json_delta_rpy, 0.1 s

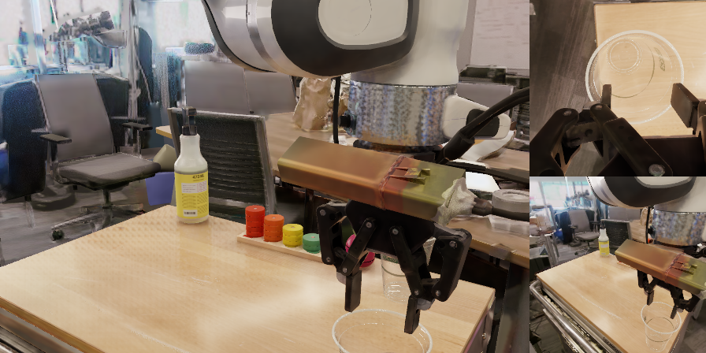R 441 -255 129, 0 0 -100, 0 100 0, 56. Camera 28 -418 384, 78 57 -27, 59 -81 0

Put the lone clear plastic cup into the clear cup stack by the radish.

{"arm": {"position": {"x": -1.7, "y": -0.4, "z": -1.7}}}
